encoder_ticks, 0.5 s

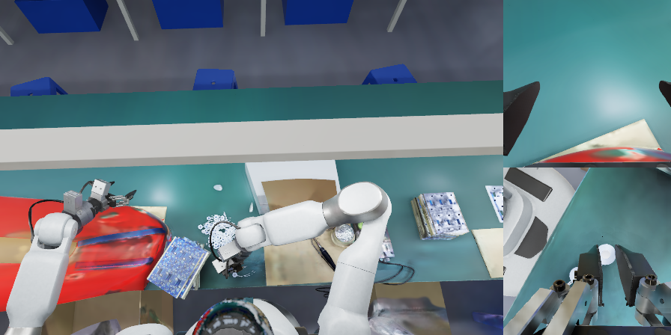R joints 42 70 -95 116 60 -26 -28, 235 78 34, -23 35 -91, 86 51 -2, 16. L joints 95 -10 -66 -100 -66 35 25, 528 447 195, 73 -32 -60, -39 -92 1, 98. Camera 76 -39 1175, 47 0 -88, -3 -100 -2
2529,2843,970,3368,2726,1747,1727,16,3128,1933,1301,906,1293,2446,2331,98

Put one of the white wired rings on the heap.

2520,2924,1003,3080,2687,1844,1532,1,3128,1933,1301,906,1293,2446,2331,98
